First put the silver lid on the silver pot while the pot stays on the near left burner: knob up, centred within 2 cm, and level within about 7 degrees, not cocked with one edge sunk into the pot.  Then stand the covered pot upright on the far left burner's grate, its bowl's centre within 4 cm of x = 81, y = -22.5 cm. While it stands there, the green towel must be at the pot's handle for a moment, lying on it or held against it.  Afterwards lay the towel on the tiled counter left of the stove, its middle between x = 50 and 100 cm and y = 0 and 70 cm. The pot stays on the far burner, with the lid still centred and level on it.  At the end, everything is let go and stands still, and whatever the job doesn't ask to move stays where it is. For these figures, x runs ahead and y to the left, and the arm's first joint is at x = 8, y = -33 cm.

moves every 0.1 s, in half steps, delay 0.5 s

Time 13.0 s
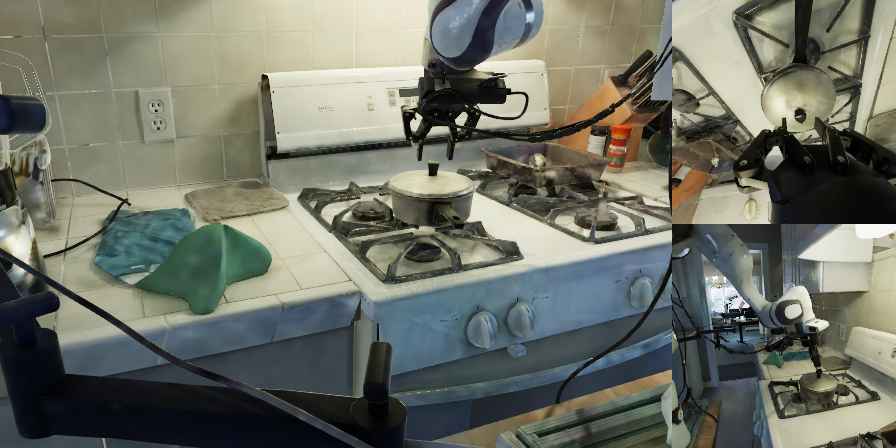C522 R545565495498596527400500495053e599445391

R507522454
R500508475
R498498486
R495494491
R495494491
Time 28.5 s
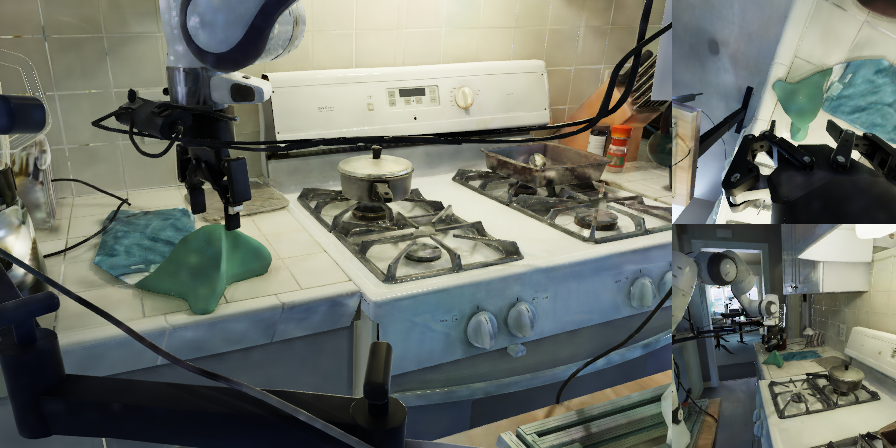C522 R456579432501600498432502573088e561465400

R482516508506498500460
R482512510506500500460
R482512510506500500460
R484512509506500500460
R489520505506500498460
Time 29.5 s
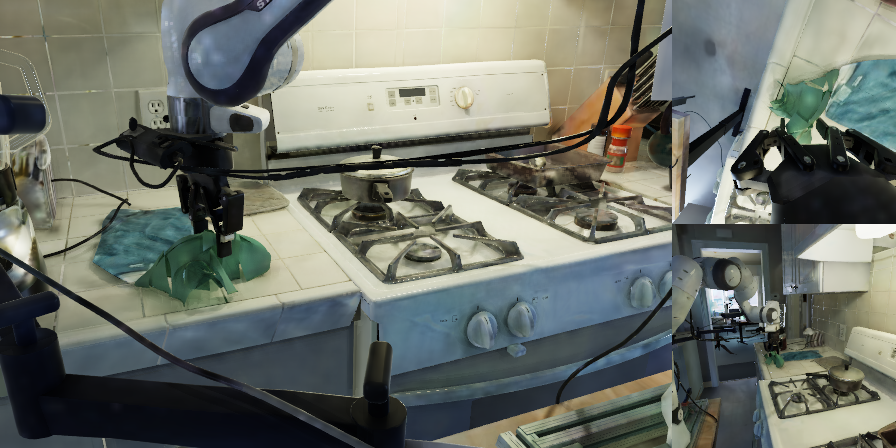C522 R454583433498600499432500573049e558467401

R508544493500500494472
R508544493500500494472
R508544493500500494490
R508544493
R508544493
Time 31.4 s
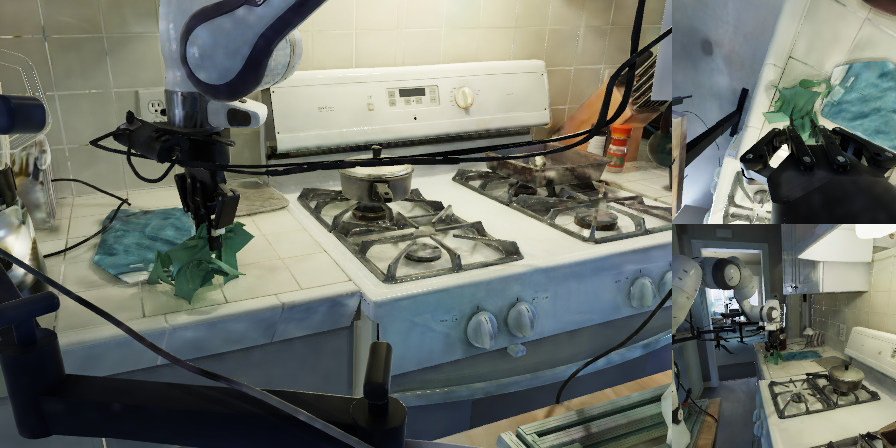C522 R453582434498600500431498573029e559467401

R508544493500500494490
R508544493500500494490
R508544493500500494490
R512524498500500494490
R516506503500500494490
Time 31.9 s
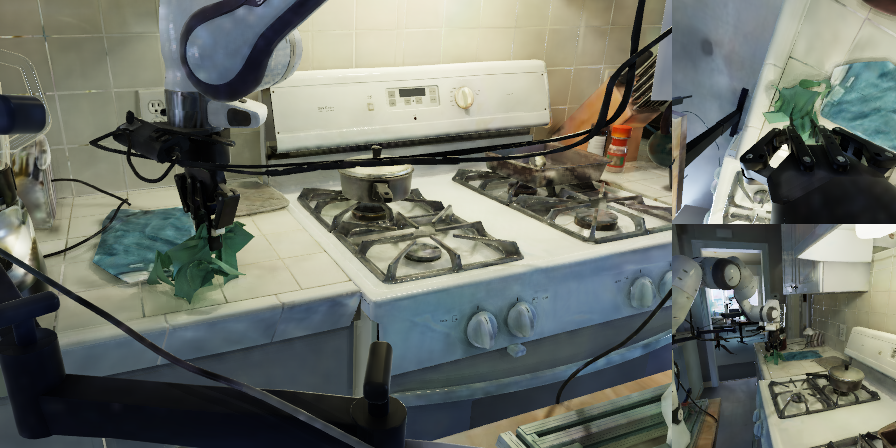C522 R453582434498600500431498573029e559467401

R522466518500500494490
R529424531500500494490
R549398562
R563380587
R585414612
R600454626
R608496630
R611522629
R608530625
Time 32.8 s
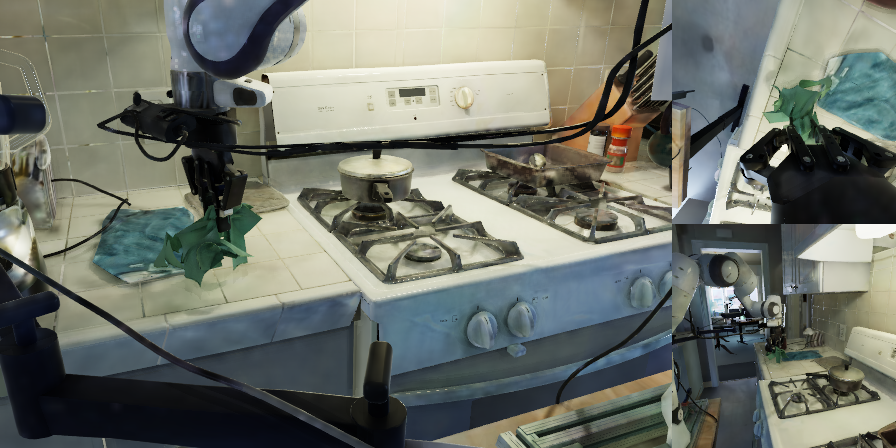C522 R459569444500600502432499573029e563463401

R601528623
R587524611
R573522601
R549520575
R527520554
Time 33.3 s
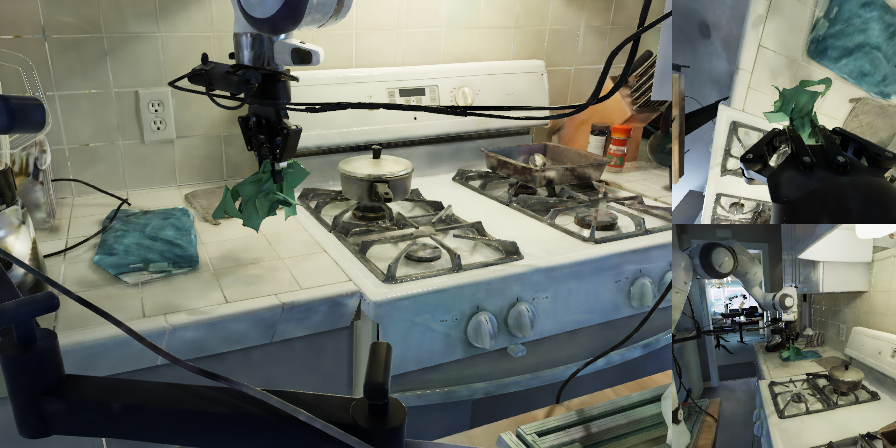C522 R478567468502600501432500573029e571460405

R505516530
R492512513
R483508507
R483506505
R483506505
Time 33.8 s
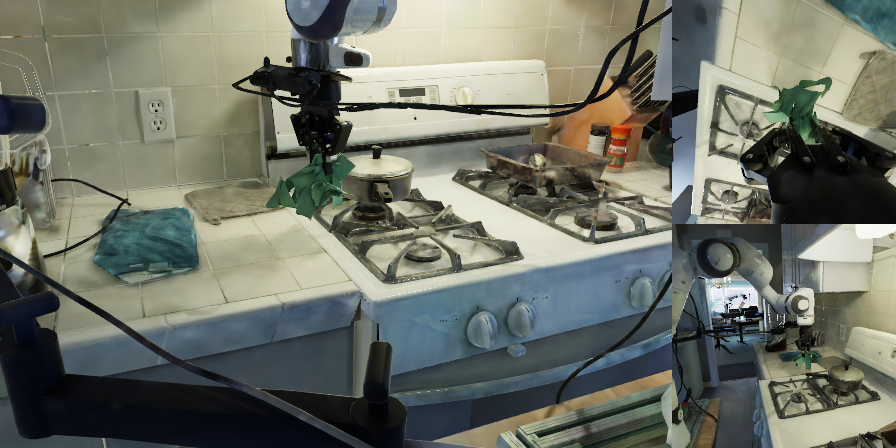C522 R495570487502600501432501573029e575461410

R483506505
R485506505
R487506504
R490504503
R494502500
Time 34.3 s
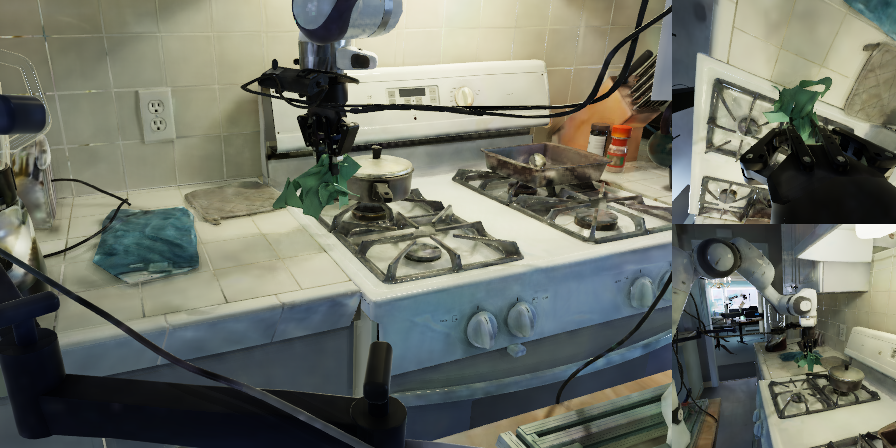C522 R496570488502600501432501573029e575461411

hold
hold
R504498499
R504498499
R504498499
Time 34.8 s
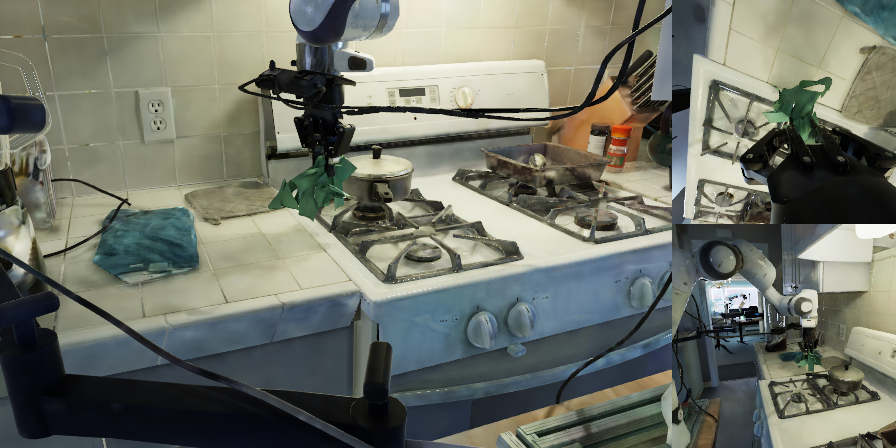C522 R494571489500600500431500573029e575462412

R504498499
R504498499
R504498499
R504498499
R504498499
R504498499
R504498499
R504498499
R503498497
R503498497
R503498497
R518498497
R533498498
R552498498
R565498499
R562498497
R554498498
R542500495
R536500495
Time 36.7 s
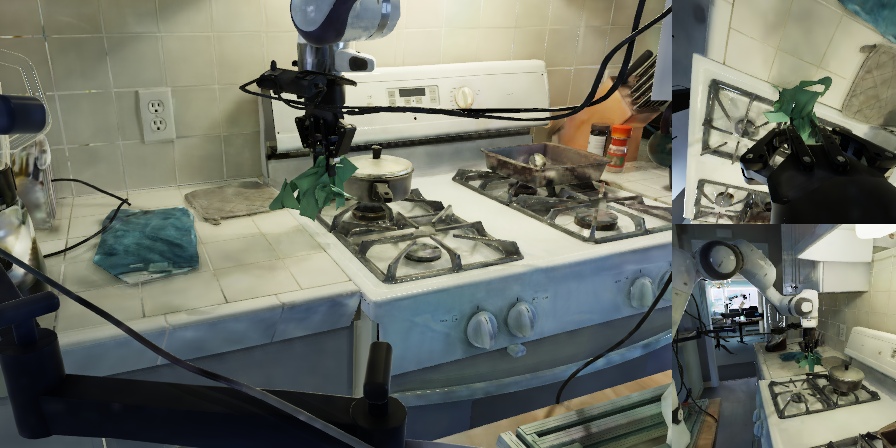C522 R496571489501600500432501573029e576461412

R532500496
R534500500
R532500501
R530500503
R521500502
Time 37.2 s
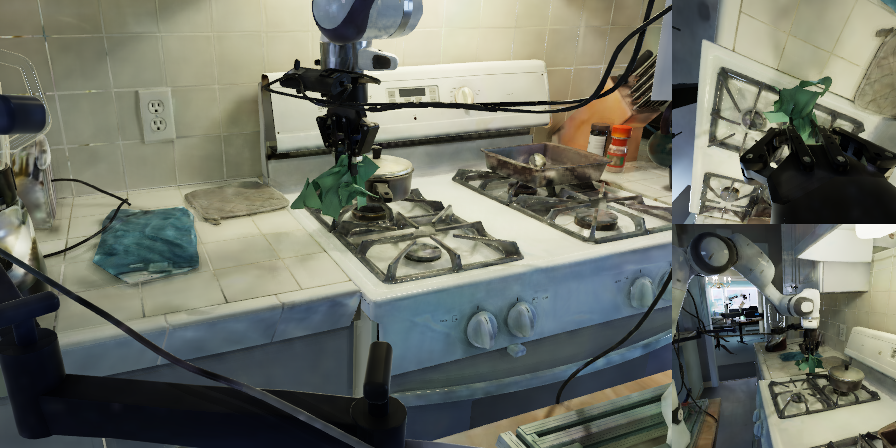C522 R506571489501600499432502573029e580458410

R513500502
R509500501
R507502502
R505502503
R505502503
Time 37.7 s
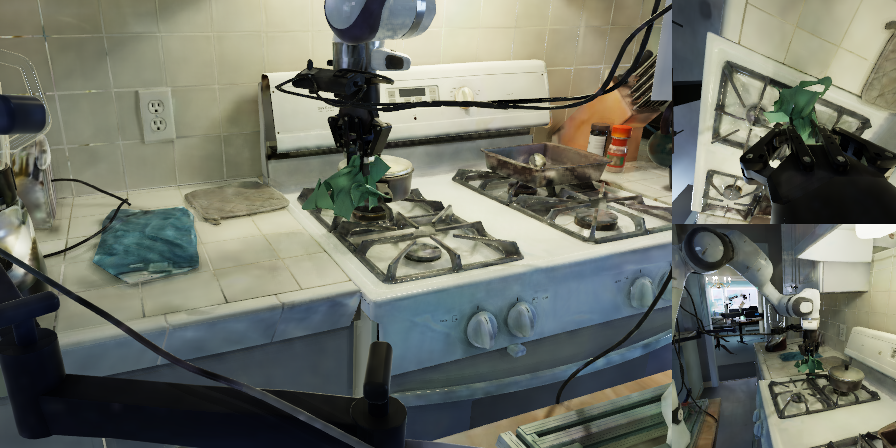C522 R510571489501600499432502573029e582457408

R505500503
hold
hold
hold
R497500497
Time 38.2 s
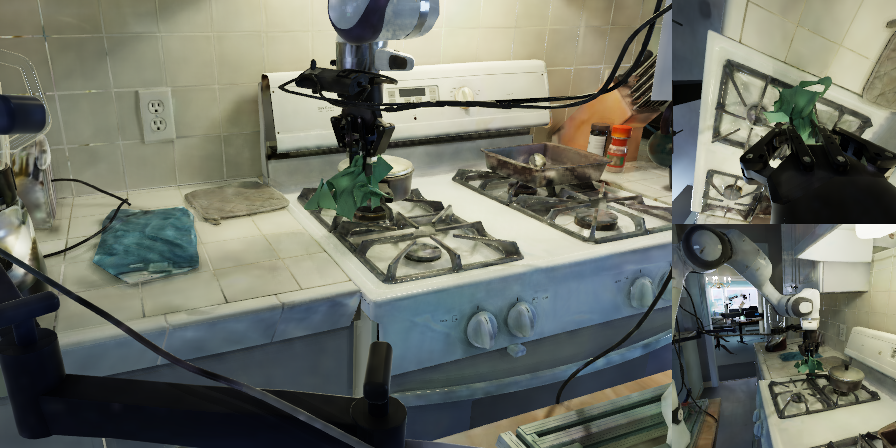C522 R511571489501600499432501573029e583456408

R496500499
hold
hold
hold
hold
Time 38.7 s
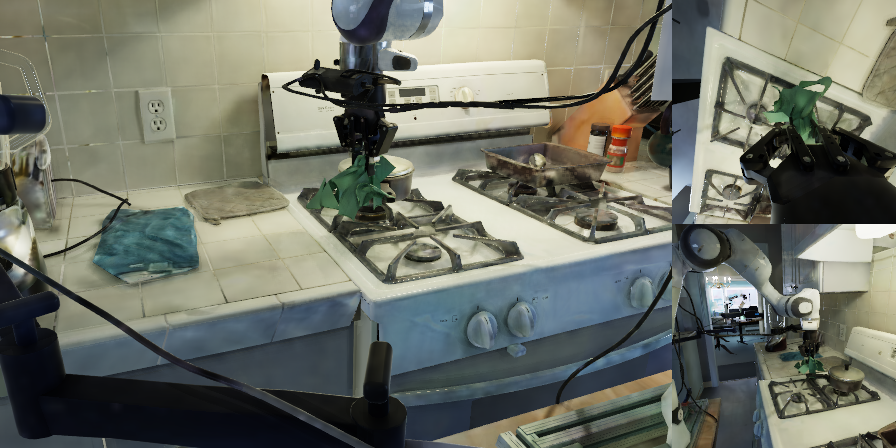C522 R512571489500600500431500573029e583456407

R482494502
R465488501
R436476495
R412468492
R394472470
R384480452497506497490
R378492425497506497490
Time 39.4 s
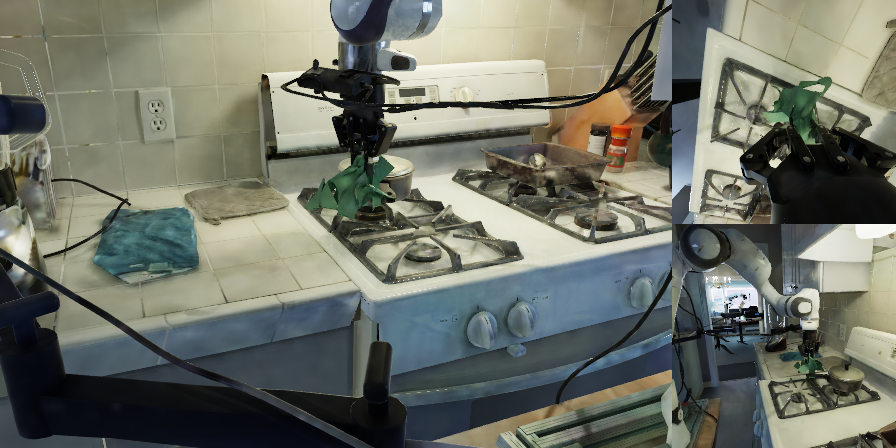C522 R510571489500600500431500572029e582456407

R376500405497506497490
R379502393497506497490
R382502392498504494490
R397510406498504494490
R411518423500506494490
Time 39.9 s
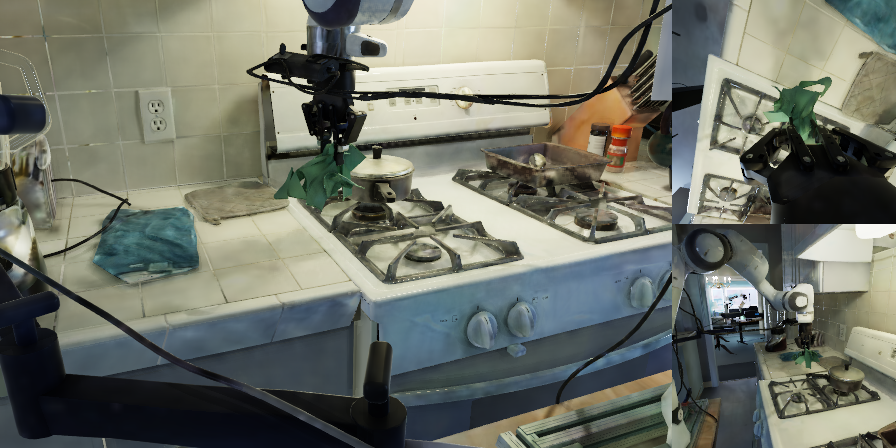C522 R493564481498600501430498571029e578457405

R429534449500506494490
R444548467502506493490
R457562484502504493490
R462572493503504495490
R465568501
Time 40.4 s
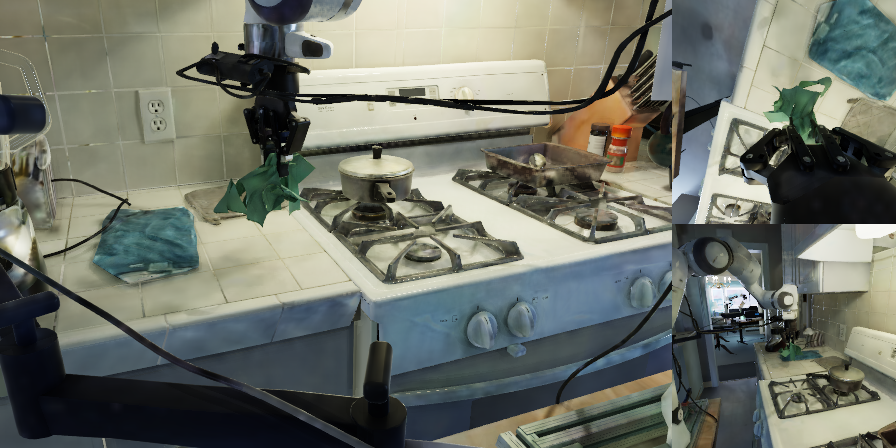C522 R471564458498600500430498571029e570459401

R468562504
R473540508504504499540
R478524511504504499540
R483512514504504499540
R486506515504504499540
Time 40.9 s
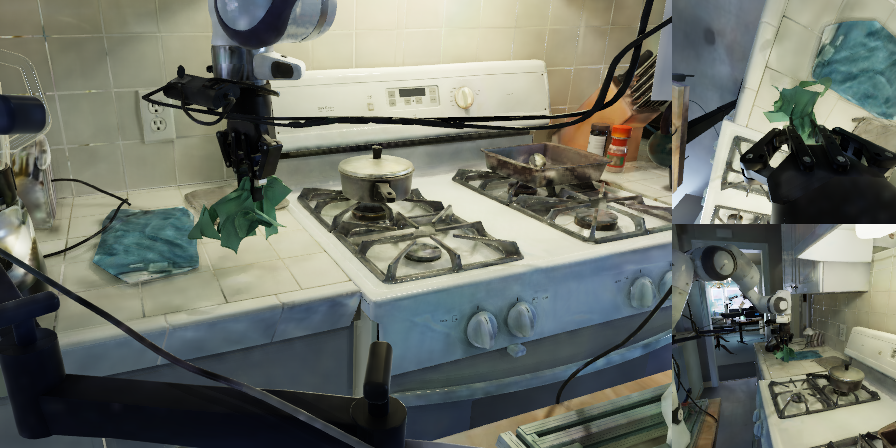C522 R466572452500600499430500572029e565462401

R487506512504504499534
R489508512504504499525
R490510509501504497517
R491510505501502497508
R495506504
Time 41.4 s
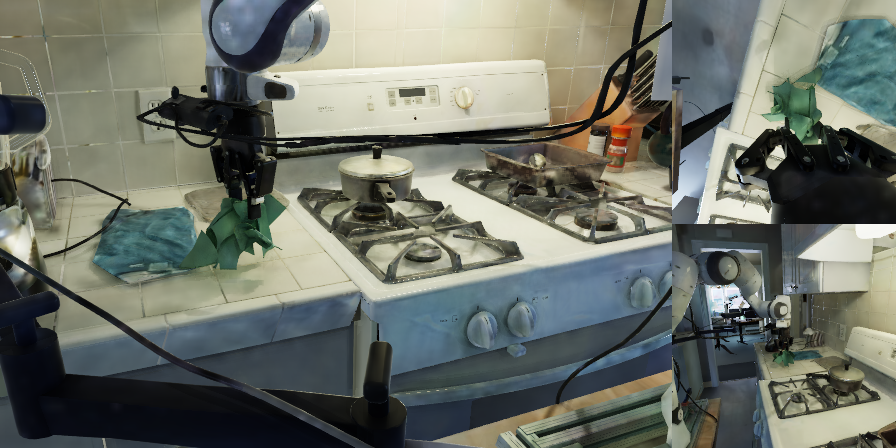C522 R464576451499600499430500572058e563465403

hold
R504498499
R506494498
R508494498
R506496498
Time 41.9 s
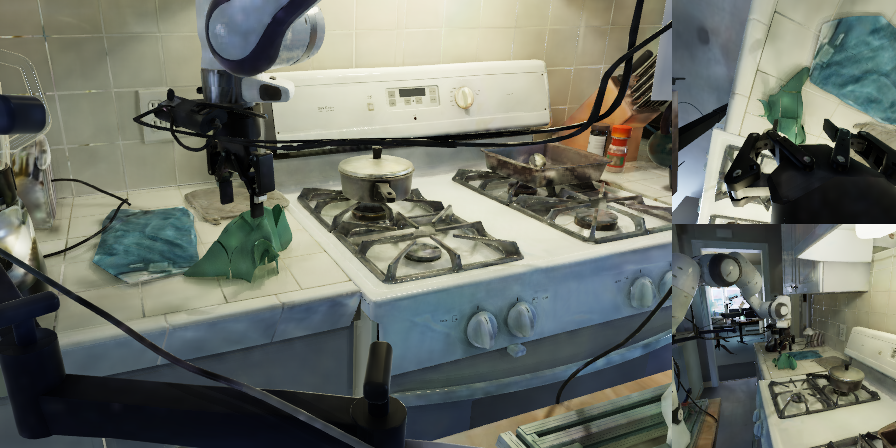C522 R462578453500600501431499573080e562466403

R506498498
R506498498
R504498499
R504498499
R504498499
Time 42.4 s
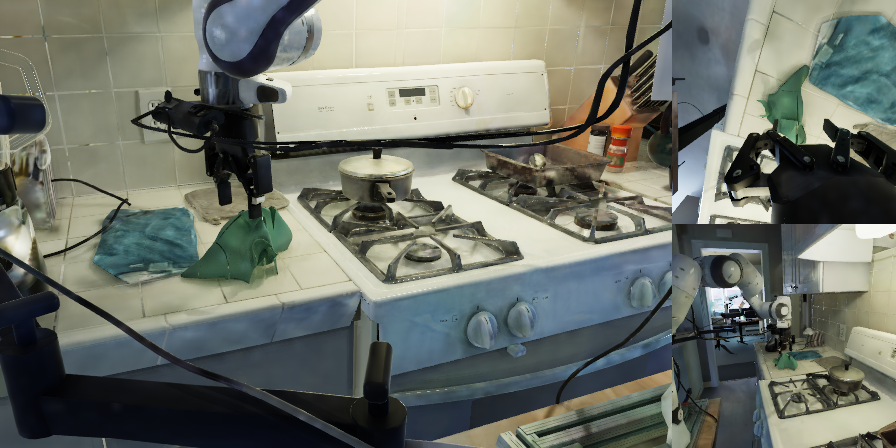C522 R462578453501600501432500573080e561466404

R504498499
R504498499
R504498499
R504498499
R504498499
R504498499
R504500499
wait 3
R501484496
R502468493
R505436484499500503505
R509408474498500501505
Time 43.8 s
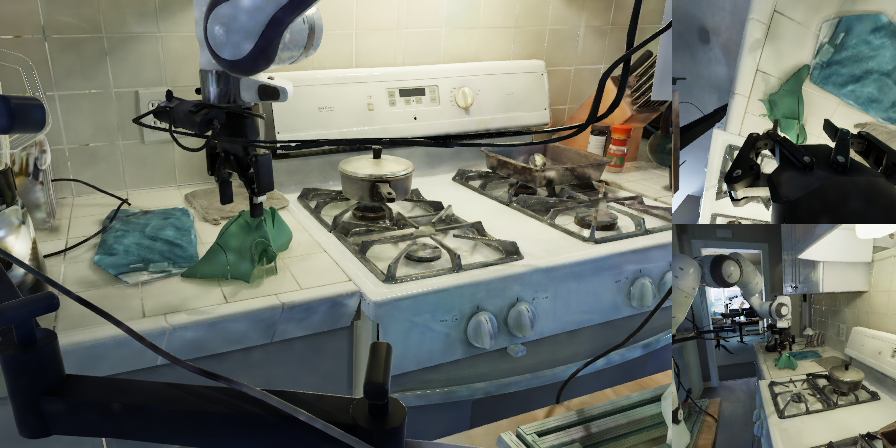C522 R462578453501600501432500573080e562466404

R511394467498500501507
R511392463
R508414466
R506440471
R502470479494504502500
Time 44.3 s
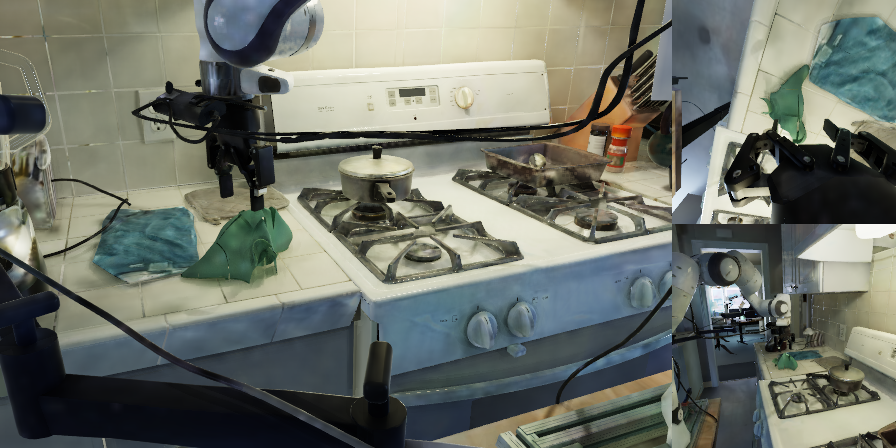C522 R463571452501600502431500573085e564463402

R497492484494504502500
R494504487494504502500
R492506488495502504500
R491504490495502504500
R489502491495504504500
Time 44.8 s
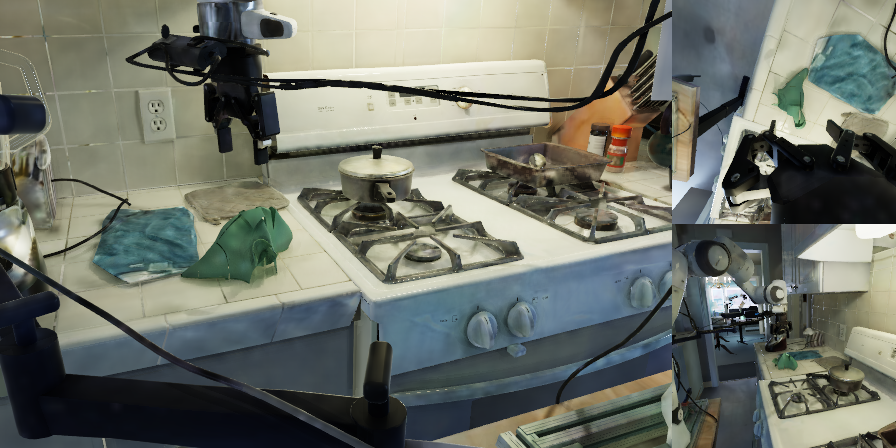C522 R465554449501600503431499572088e569458397

R489500493
R491500497
R492500500
R492500502
R493500504
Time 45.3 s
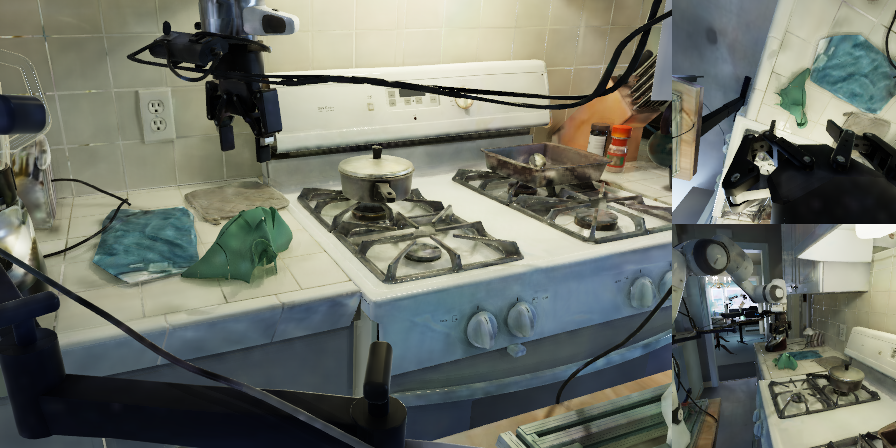C522 R466555447502600501431500573088e570457397

R495500504
R495502504
R497502503
R496502501
hold
